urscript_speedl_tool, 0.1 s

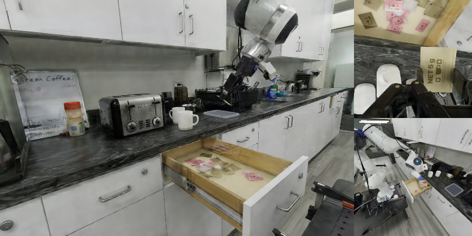R 185 73 684, -56 82 14, -49 -19 -85, 44. Camera 248, -1 21 98, 100 5 0

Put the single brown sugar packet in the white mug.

speedl(in_tool([-0.209, -0.129, 0.152, 0.09, -0.72, -0.33]), a=5)
rq_move(161)
